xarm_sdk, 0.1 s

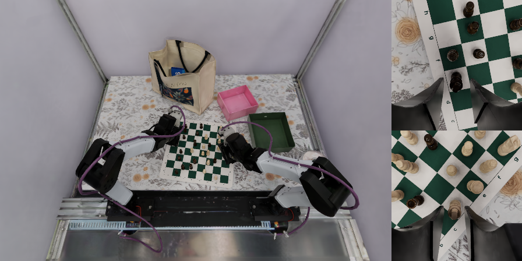R 232 -117 43, 57 35 -74, 52 -86 -1, 31. L 320 132 46, 61 -23 -76, -35 -94 0, 37. Camera -175 6 964, 50 2 -86, 0 -100 -2
right.set_servo_cartesian([232.2, -117.0, 43.0, -179.5, -42.0, 30.7])
right.set_gripper_position(301)
left.set_servo_cartesian([319.6, 132.1, 45.7, 180.0, -40.8, -20.5])
left.set_gripper_position(364)

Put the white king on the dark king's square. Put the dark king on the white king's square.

right.set_servo_cartesian([235.2, -116.7, 37.1, -179.2, -41.4, 28.6])
right.set_gripper_position(299)
left.set_servo_cartesian([321.8, 132.9, 37.8, 179.9, -39.6, -19.9])
left.set_gripper_position(361)
